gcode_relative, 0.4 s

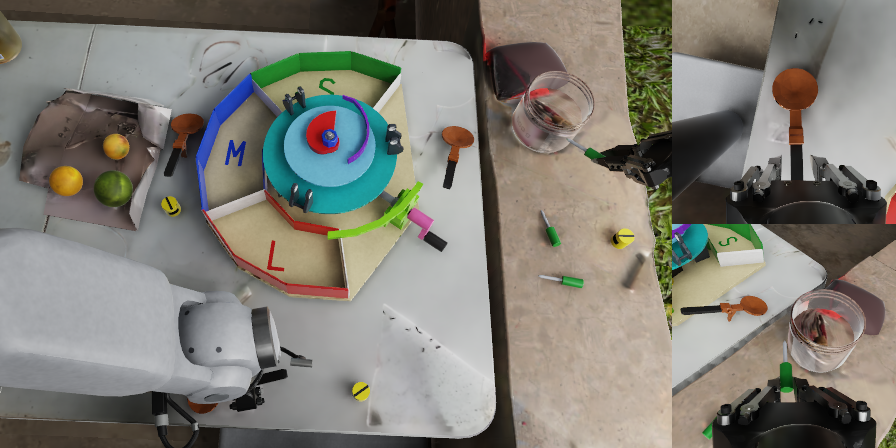R 553 -417 122, 41 48 -77, 76 -65 -1, 13. L 208 95 56, 0 1 -100, 97 22 1, 31. Camera 122 -27 896, 37 1 -93, 4 -100 0

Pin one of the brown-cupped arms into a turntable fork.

T1 G91 G1 X0.0 Y0.0 Z0.0 A0.0 B0.0 C0.0 S0.0
T2 G91 G1 X-0.1 Y-0.3 Z-7.6 A0.0 B0.0 C0.0 S30.6
